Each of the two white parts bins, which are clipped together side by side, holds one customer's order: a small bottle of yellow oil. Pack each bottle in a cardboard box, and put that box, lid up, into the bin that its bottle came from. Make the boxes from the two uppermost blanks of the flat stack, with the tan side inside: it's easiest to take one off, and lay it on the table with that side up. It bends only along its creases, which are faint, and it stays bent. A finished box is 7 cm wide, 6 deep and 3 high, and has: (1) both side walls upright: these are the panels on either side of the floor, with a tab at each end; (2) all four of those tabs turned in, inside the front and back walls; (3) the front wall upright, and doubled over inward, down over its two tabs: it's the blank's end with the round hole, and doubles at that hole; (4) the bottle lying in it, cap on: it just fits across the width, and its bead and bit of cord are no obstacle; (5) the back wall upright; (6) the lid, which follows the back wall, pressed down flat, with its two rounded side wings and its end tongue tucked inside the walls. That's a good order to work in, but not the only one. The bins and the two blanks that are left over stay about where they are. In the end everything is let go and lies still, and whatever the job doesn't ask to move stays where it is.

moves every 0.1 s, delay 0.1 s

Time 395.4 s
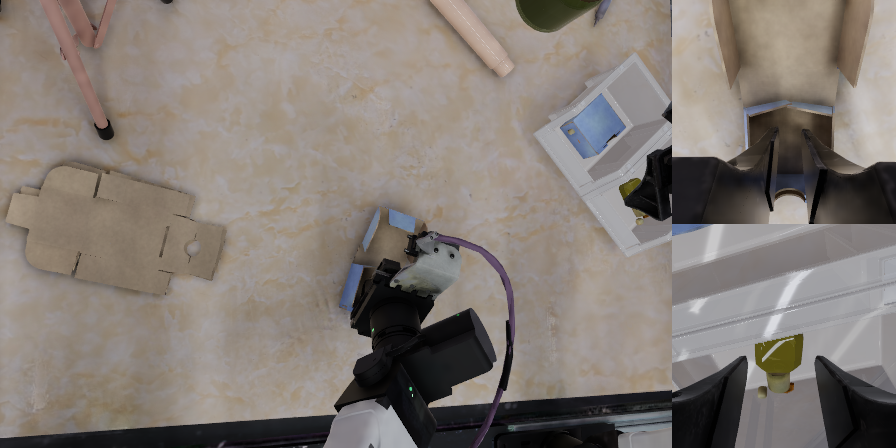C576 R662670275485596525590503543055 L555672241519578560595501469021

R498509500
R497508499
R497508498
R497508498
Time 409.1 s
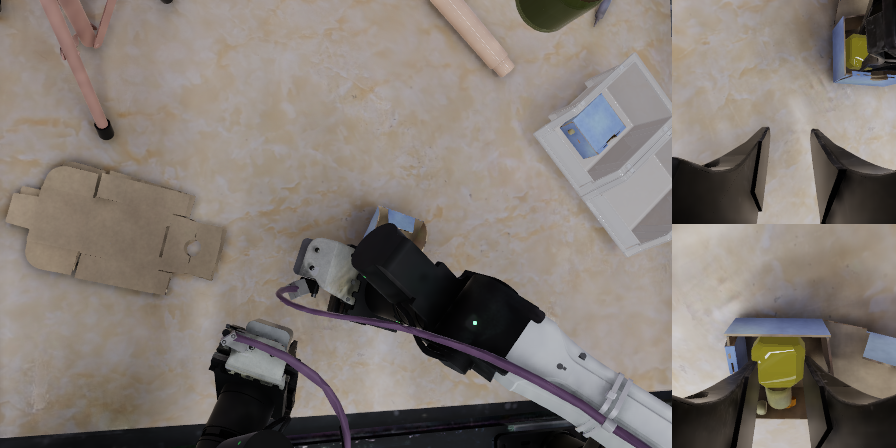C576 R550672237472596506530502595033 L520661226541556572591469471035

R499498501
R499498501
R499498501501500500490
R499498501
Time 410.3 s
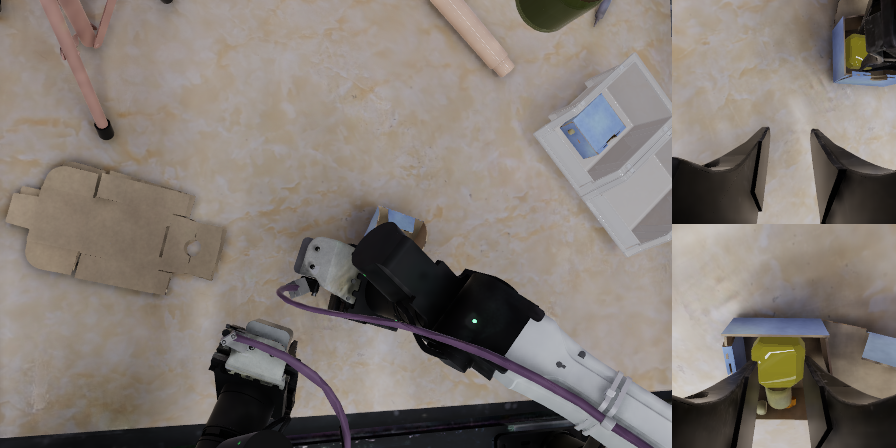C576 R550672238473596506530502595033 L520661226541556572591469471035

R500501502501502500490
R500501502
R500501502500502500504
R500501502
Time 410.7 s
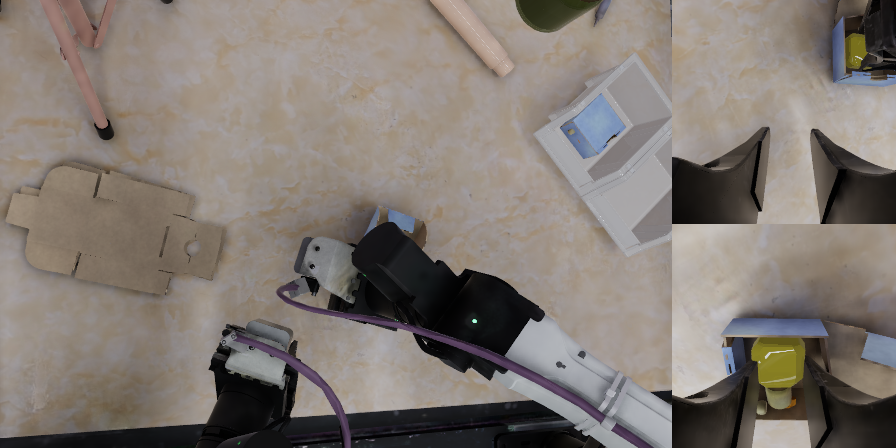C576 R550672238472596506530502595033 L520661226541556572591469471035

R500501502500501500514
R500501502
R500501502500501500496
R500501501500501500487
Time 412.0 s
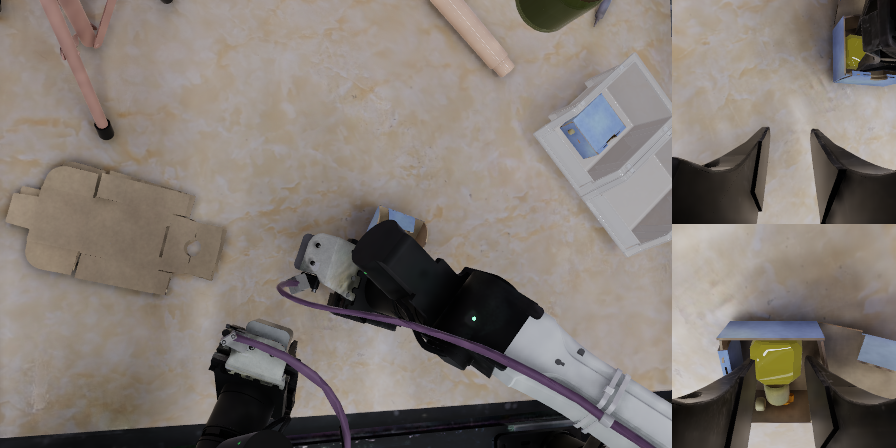C576 R550672238472596507531502595039 L520661226541556572591469471035

hold
R500496499
R500493499
R500483499
R501475498
R504470498499503499500
R507467498498505499500
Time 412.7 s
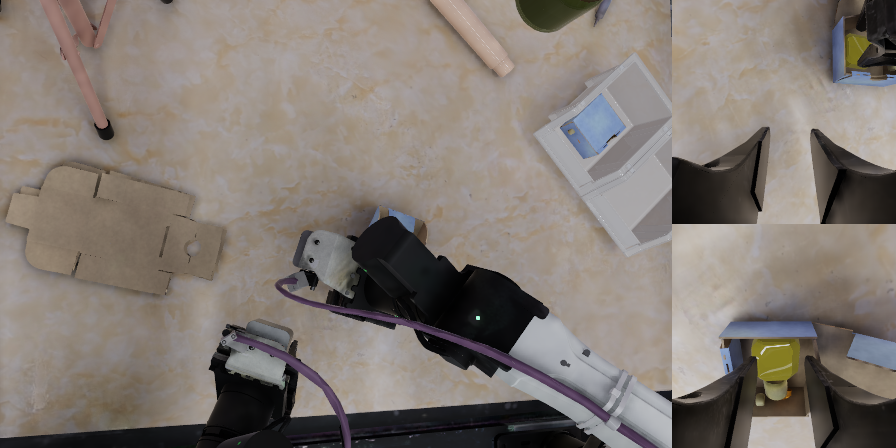C576 R548669240472596508531502595039 L520661226542556572591469471035

R511468501496513498500
R515469505495520497500
R517472510494525497500
R519478511493527496500
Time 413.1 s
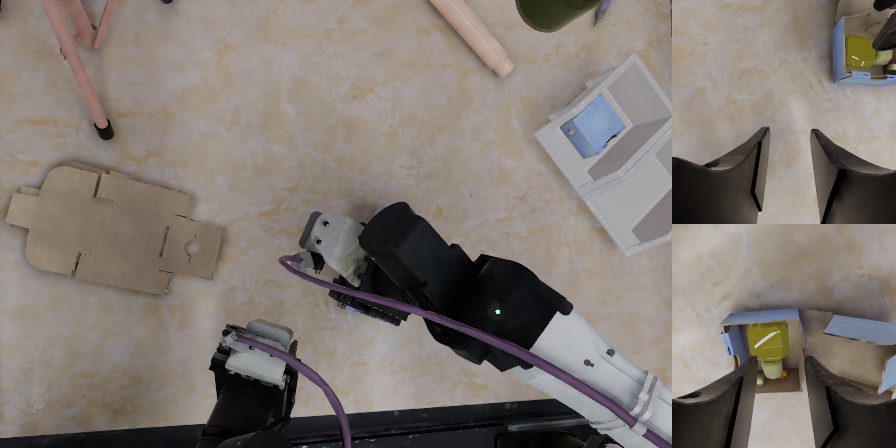C576 R549661243473596509542503591039 L520661226542556572591469471035

R520485511492528495500
R519492511491528494500
R519497511490528493500 L507501498502500503500
R519498511490528493500 L513502496504500505500
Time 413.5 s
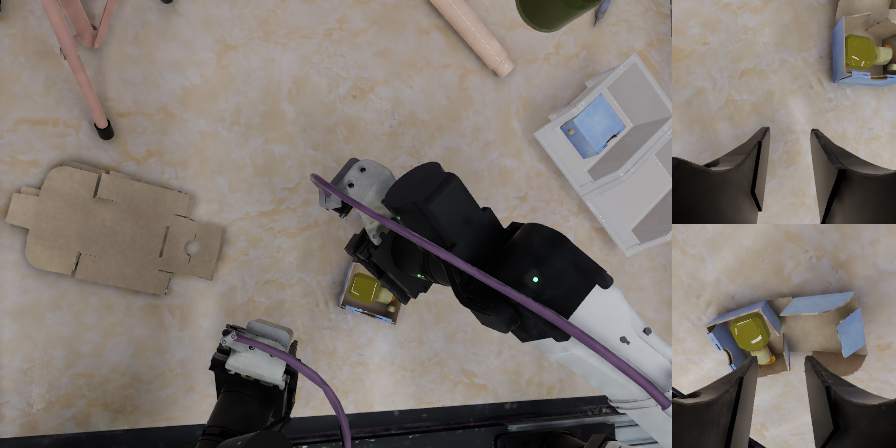C576 R552655250476596512565506576039 L520661226541556572591470472035

R519498512490528494500 L526503492507500510500
R518498512490528494500 L535505490509498513500
R515499506492521495500 L527502495509496509500
R514501504492520495500 L527498498511494508500
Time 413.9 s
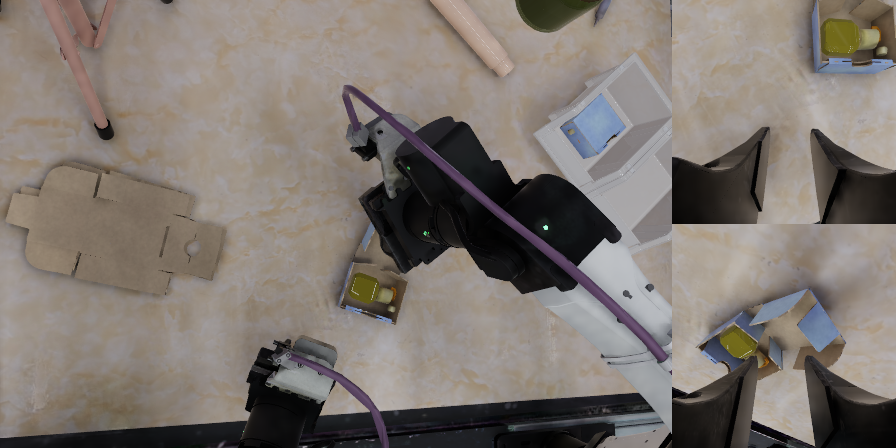C576 R555654258482598512584509553039 L531664220538559572592485464035

R514501504492520495500 L526496499513492508500
R512500504493518495500 L527496498512493508500
R514502509492521495500 L525503499509495508500
R516503510492523494500 L514507505508494506500
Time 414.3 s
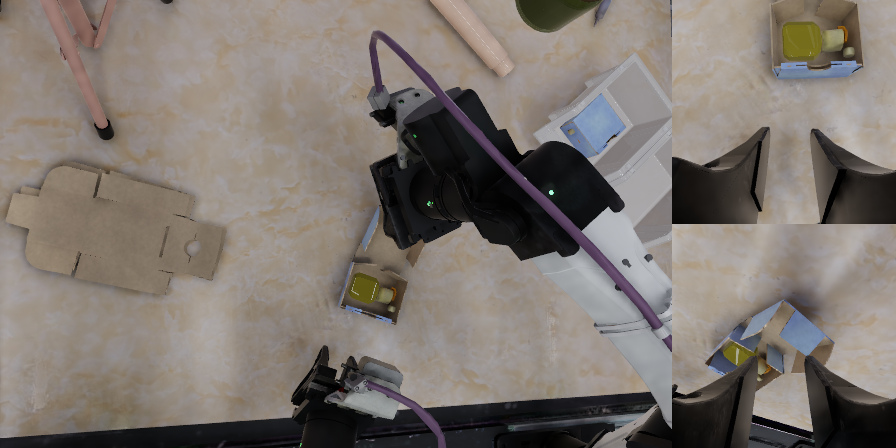C576 R556654261485598511592509539039 L540663219532555577593495465035

R516505512491526494500 L513514513506494505500
R517508512490527494500 L515520516504496503500
R517511509489528494500 L516519517503498501500
R517513508489528494500 L516516517503499499500
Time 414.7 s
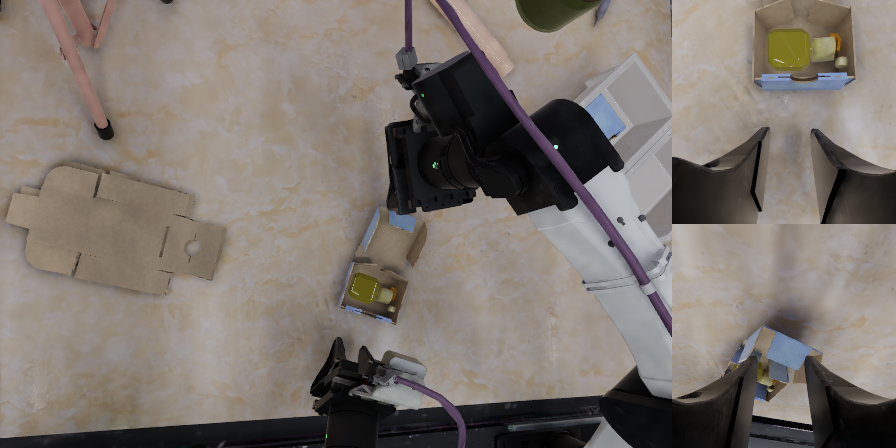C576 R558655269489599509598509516039 L545668222526553581595501469035

R515516505489528494496 L512508512
R514518502490529494500 L509503506
R512521497490527494500 L504500502
R510523494490525494500 L502500501
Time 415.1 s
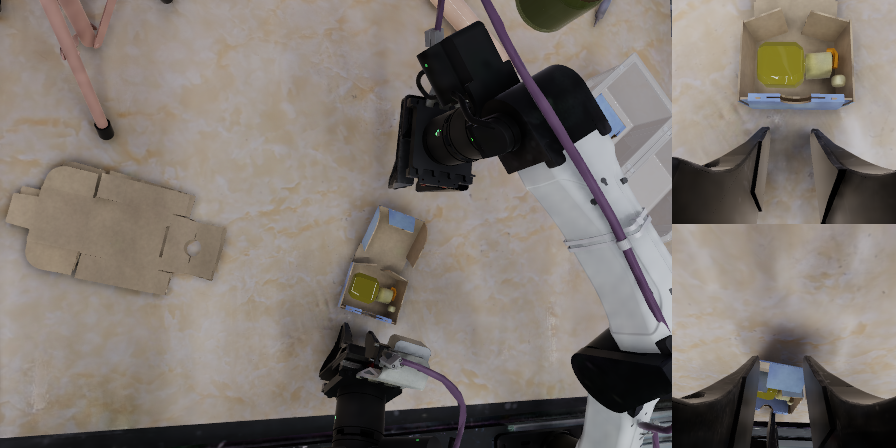C576 R561660274494600505599507488036 L548670226525551582595500470035

R507522492493518495500 L500502500
R505521490494511495500 L499503500
R505519488496506496500 L499503500
R504516490497503497500 L498503500
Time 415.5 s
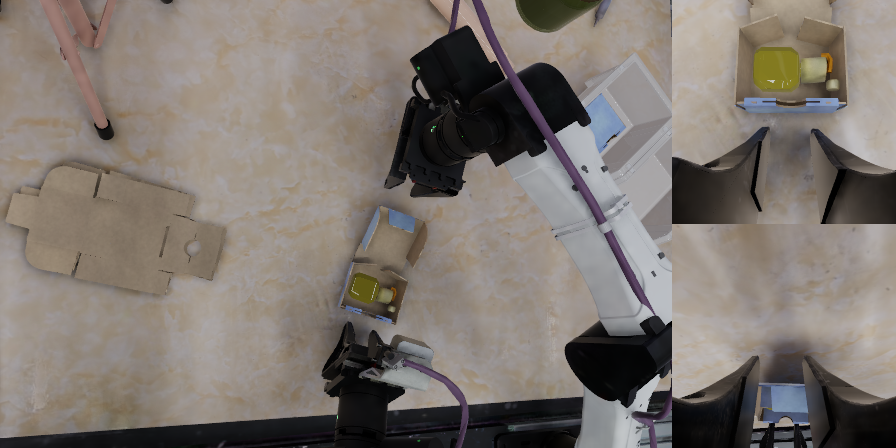C576 R562667274497600500596503472036 L549670226526550582595500470035

R503513491498501497500 L498503500
R502506493 L498503499
R502505493 L498502500
R502506491 L498502500
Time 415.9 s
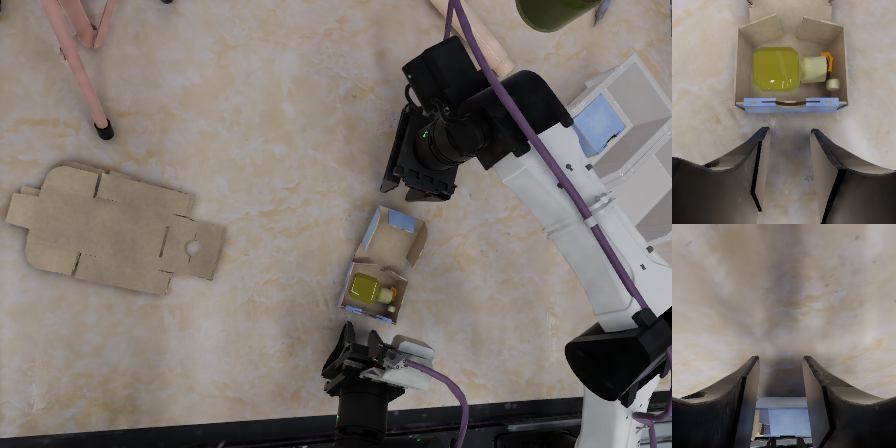C576 R562672273498600498595501470036 L549670226526551582595501469035

R502503491 L498501499
R502499493 L499501499
R503497493 L499501499
R503494493 L499501499
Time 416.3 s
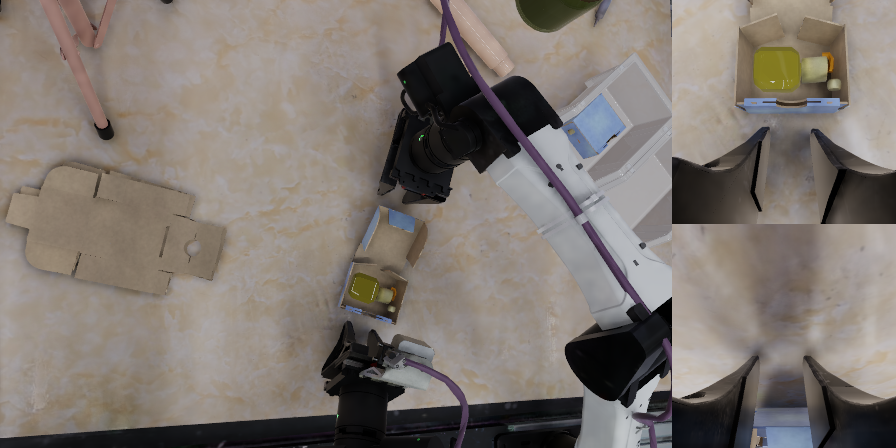C576 R562675272498600498595501469036 L549670226526551582595501469035

R503493492 L499501499
R503493492 L499501499
R504493493 L499501499
R502493495
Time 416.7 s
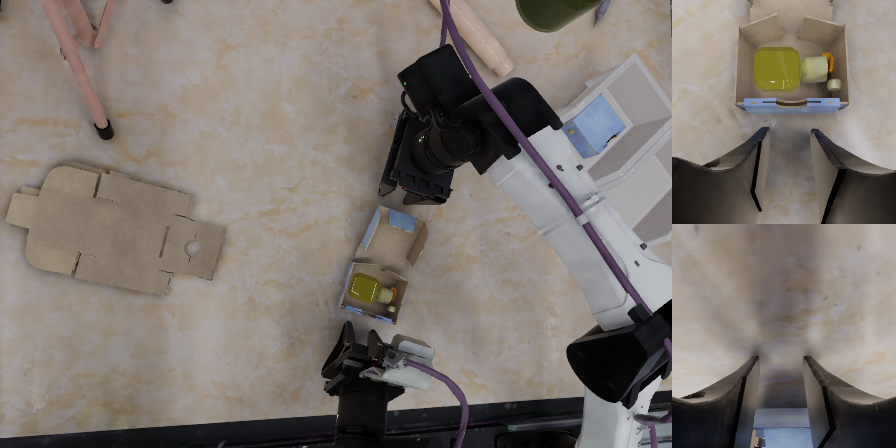C576 R563675272499600498595500469036 L549670226526551582595501469035

R501493496 L499501499
R500494496 L499501499
R500496496
R500498497 L499501499
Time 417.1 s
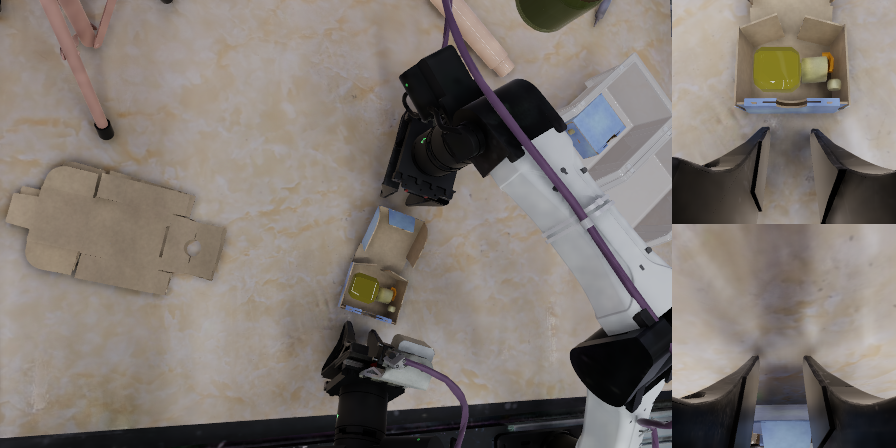C576 R563673271500600498595500470036 L549670226526551582595501469035

L498501500
L498501500
L498501500
hold
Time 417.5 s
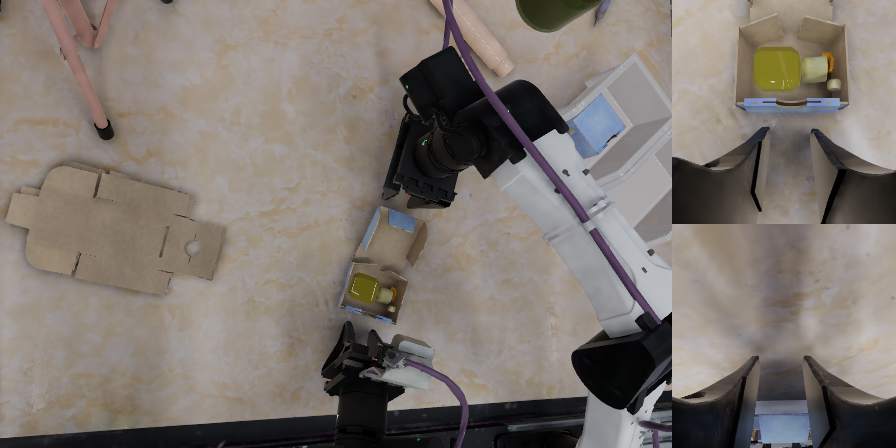C576 R563673271500600498595499470036 L549670226526551582595501469035

L499501499
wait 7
L501501503
L503501505
R500500496500501501500 L505502508
R500499491 L507503511
R499494485 L509501509
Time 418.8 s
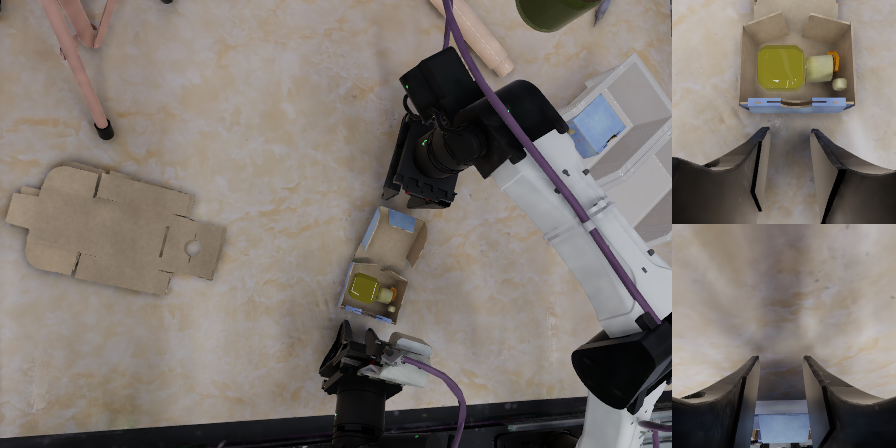C576 R563673270500600497595499469036 L548671227525551582595502470035

R496486482 L510498506
R492477484503501502500 L511496504500502498500
R490474485504501502500 L511496504500502498500
R492476483502501502500 L511496504500502498500
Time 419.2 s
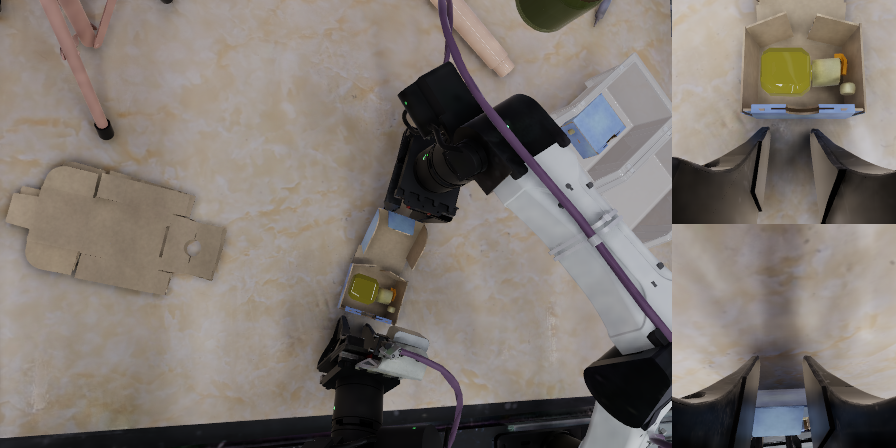C576 R563671265501600497595498469036 L547672228524552582595503470035

R494479481 L510495504
R496481478 L509496503
R497480474 L507496502
R496480472 L506496502
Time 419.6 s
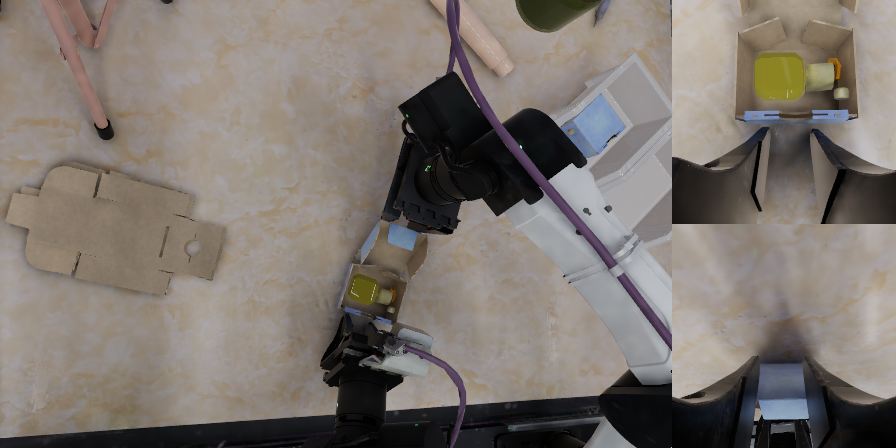C576 R560664261499600499595501469036 L549672228525552581595502469035

R497480472 L503496501
R499485478 L502497501
R500490480
R501494482
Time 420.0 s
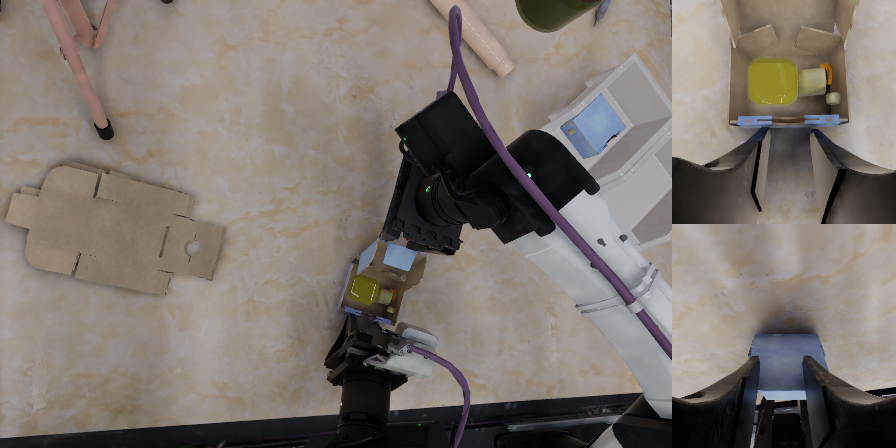C576 R557658256499600500595501469036 L550672229526552581595501468035

R501496481
R501496483
R501496485
R501497486
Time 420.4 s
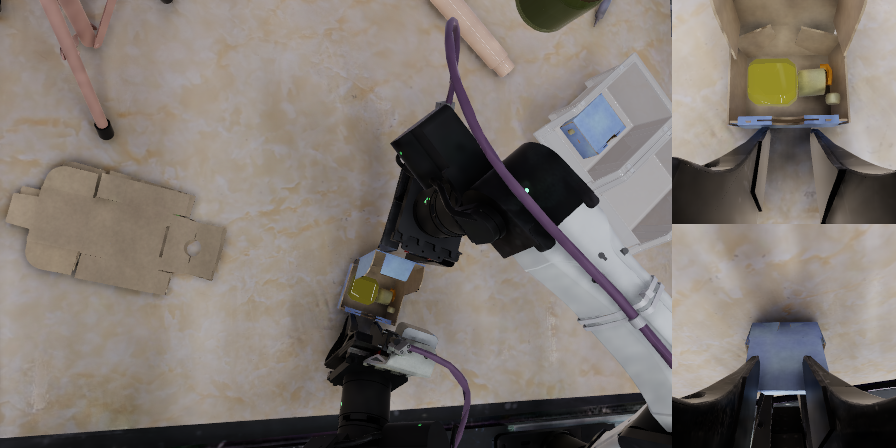C576 R557658252499600499595500469036 L550672229526552581595501468035

R501498485
R500499485
R500498488
R500498492
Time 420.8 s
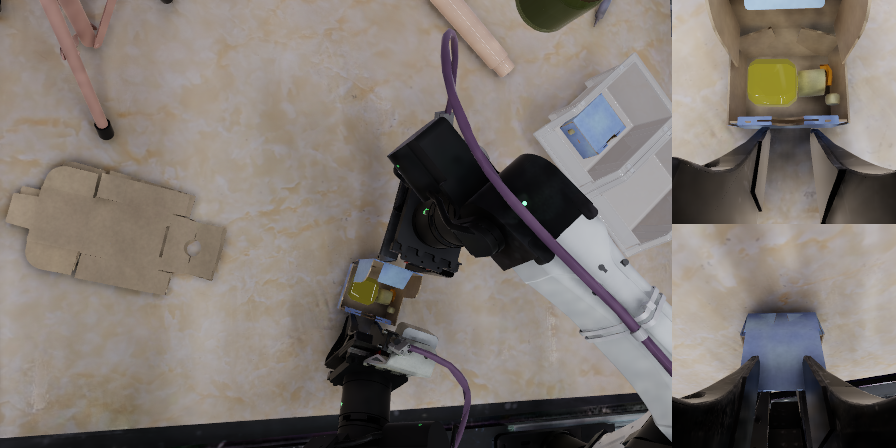C576 R556657249500600498595499468036 L550672229526552581595501468035

R501499495
R502499496
R502500496
R501499498
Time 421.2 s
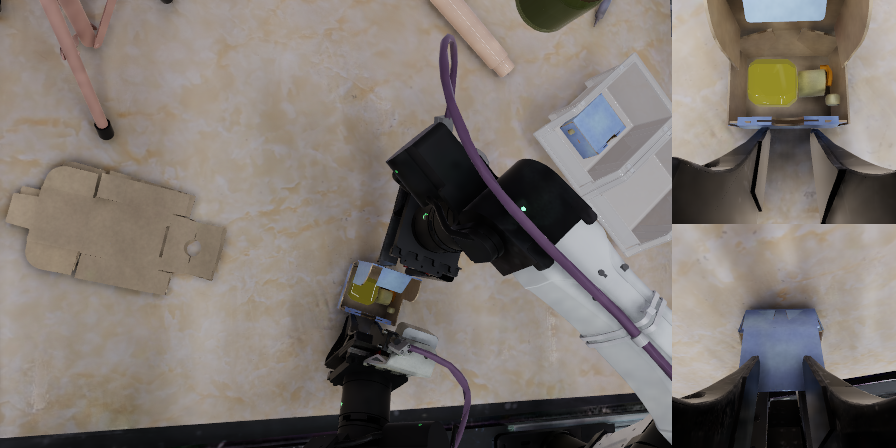C576 R557657248500600497595499468036 L550672229526552581595501468035

hold
hold
hold
hold
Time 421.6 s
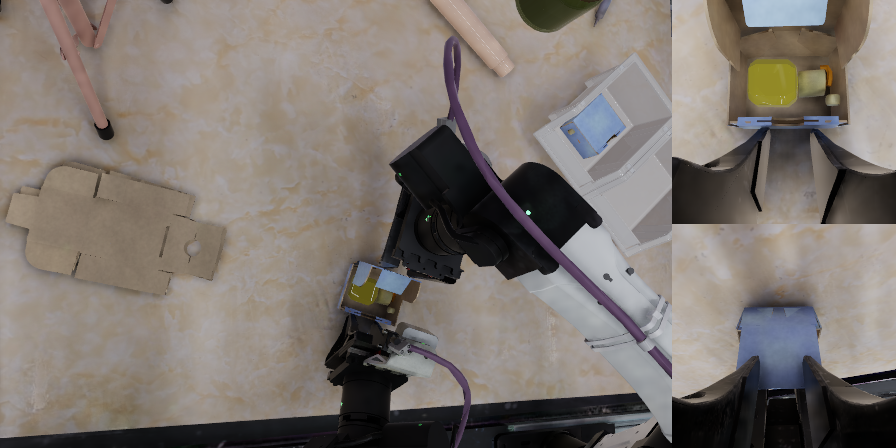C576 R557657247500600498595499468036 L550672229526552581595501468035

hold
hold
R498501496
R497502493
R495502488
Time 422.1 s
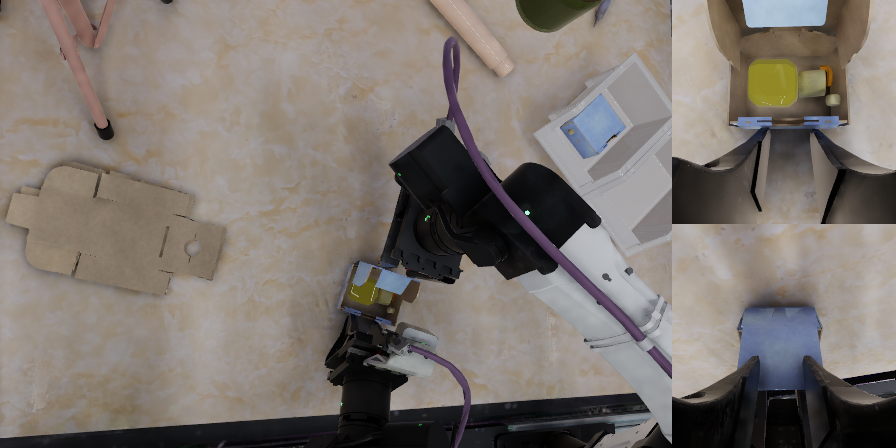C576 R556657247500600498595500468036 L550672229526552581595501468035

R493502485
R493503484
R493505485
R495504491
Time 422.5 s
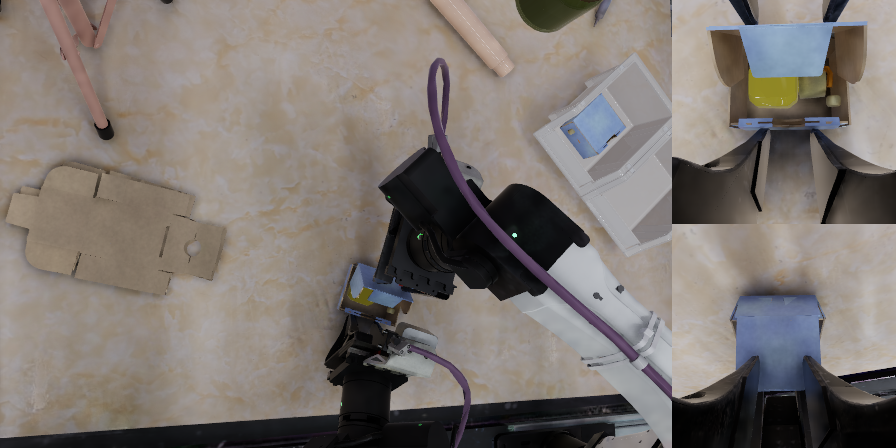C576 R555658241500600497595499469036 L550671229526552582595502469035

R496506494
R496507496
R497508495
R496505496
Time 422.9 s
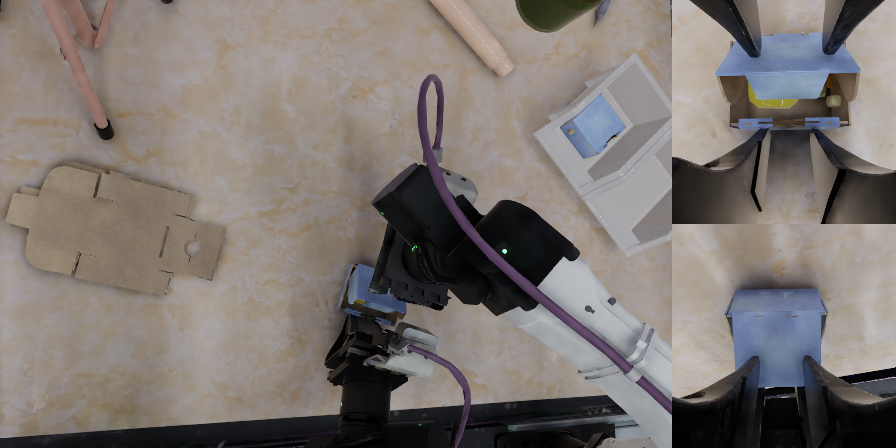C576 R554660239500600497595499469036 L550671229526552582595502469035

R496505497
R497505497
R498507496
R498507496
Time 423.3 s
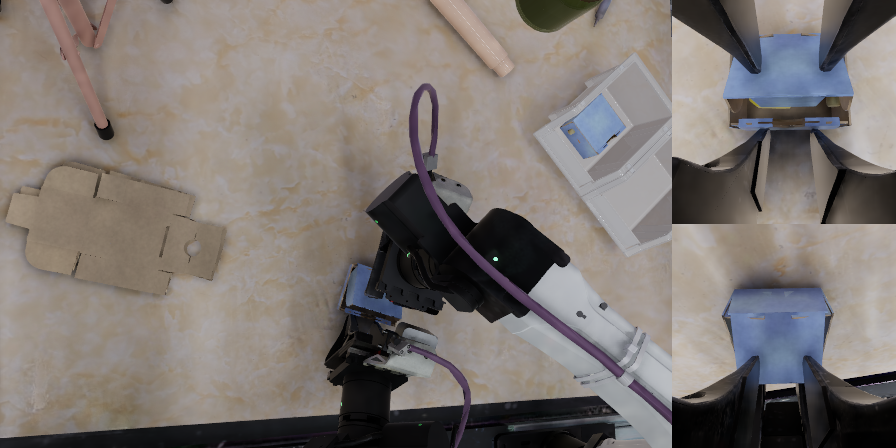C576 R554662238500600498595499469036 L550671229526552582595502469035

R498505498
R498502500
R498501501
hold
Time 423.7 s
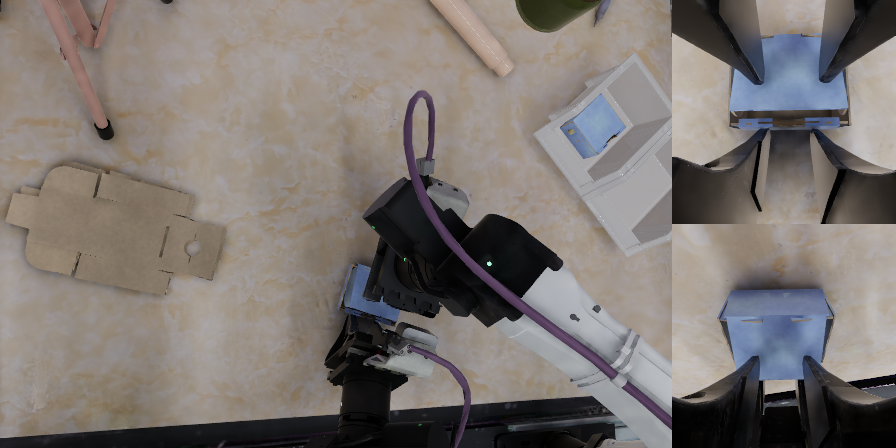C576 R553664237500600498595499468036 L550671229526552582595502469035

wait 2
R498503498500499500500
R498505497
R498507496500498500500
R499509496
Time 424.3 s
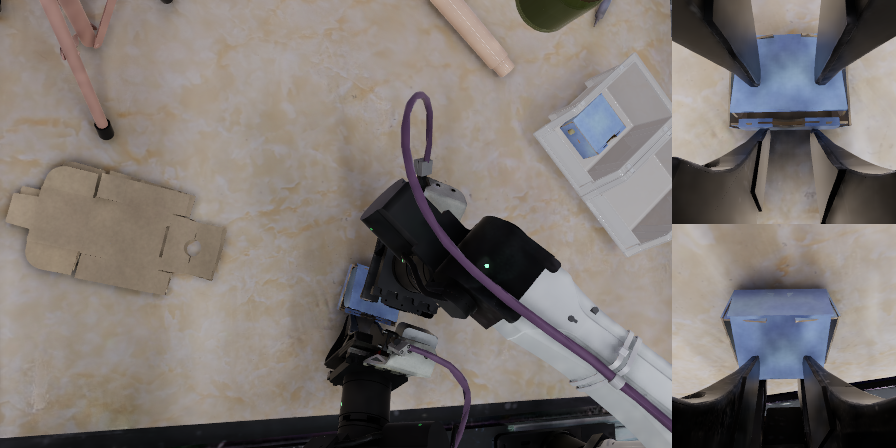C576 R553664237499600498595500469036 L550671229526552582595502469035

R499509497
R499510498
R499508499
R500506499
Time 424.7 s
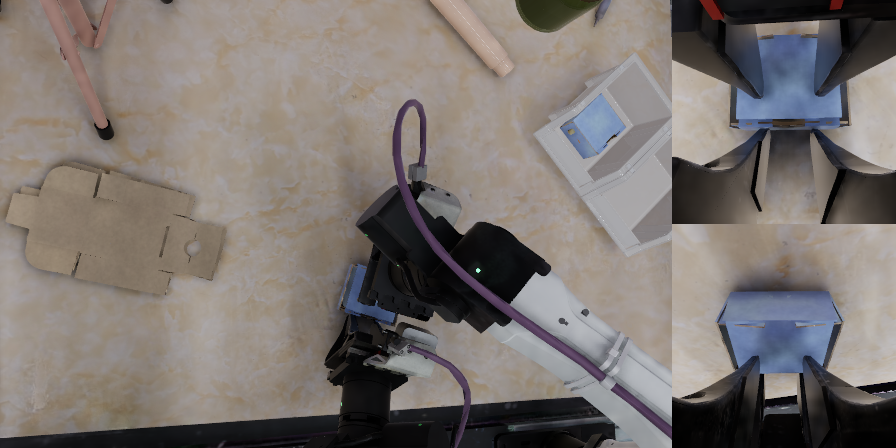C576 R552666236500600498595500470036 L550671229526552582595502469035

R500504500
R500504500
R500503499
R500503499
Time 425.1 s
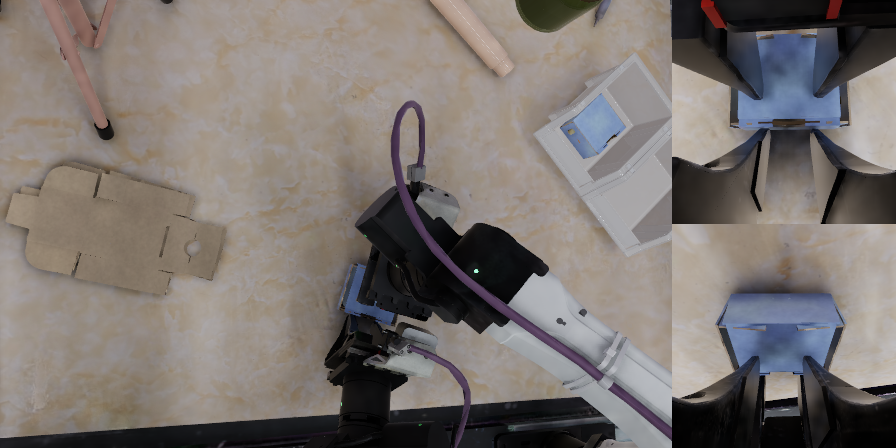C576 R552667236499600498595500470036 L550671229526552582595502469035

R500503499
R501503499
R501503499
R501503499
R501503499
R501502499
R501502499
R501502499
R501502499
R501498499 L498499496
R501493500 L496498491
R500487500 L494496485
R500481500 L491496480500499500500
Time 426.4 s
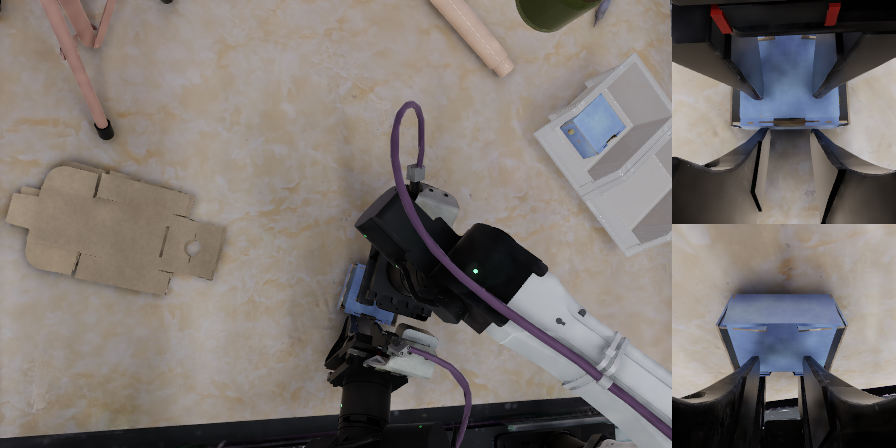C576 R552667236499600498595500470036 L550670228527551582595501469035

R500480501500500499506 L487495479
R499480503501500500506 L482494481500498503500
R500483504501501500519 L471494490500497504500
R500486504501501500515 L461496498499498504500
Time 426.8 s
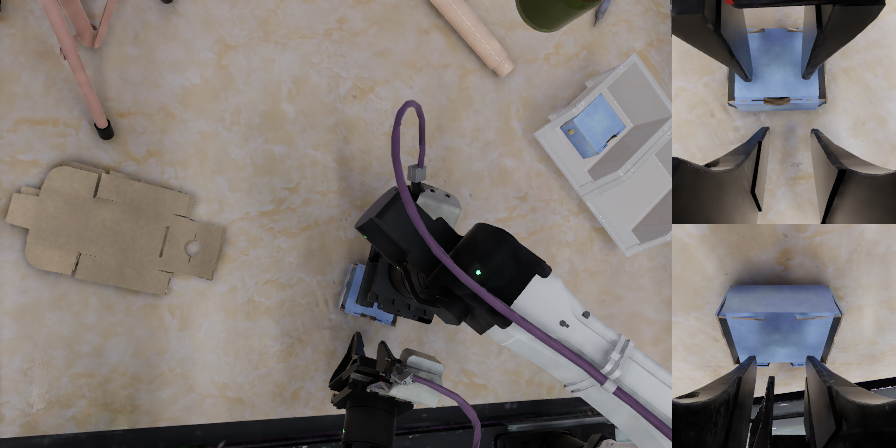C576 R552665235500600497595499470043 L550665223529550582595498468035

R500487506501501501525 L451498506498498506500
R499487507502501501515 L446501510496499507500
R499487507502501501510 L452503510495501509500
R499487507502501501515 L454508509490504511500
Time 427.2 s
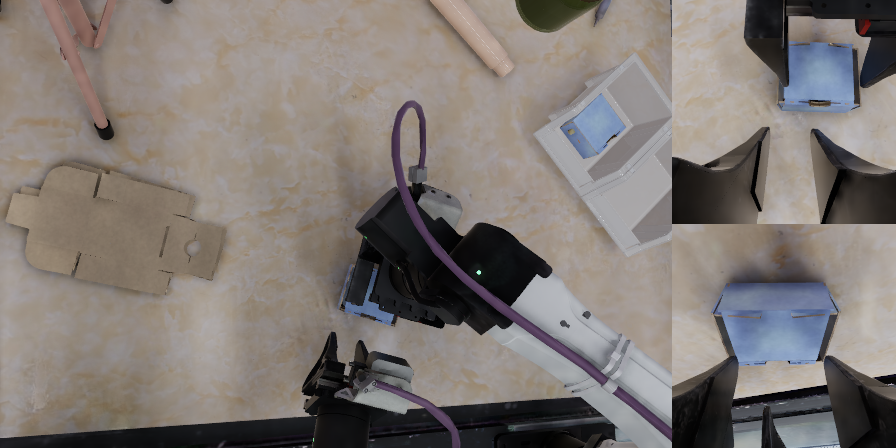C576 R553665235501600497595498470069 L539657225526548584596494473035

R499487508502501501515 L455513509485506513500
R499487508502501501510 L453516511481506514500
R499487508 L467520502484508513500
R500490507504500500508 L472515499485507511514
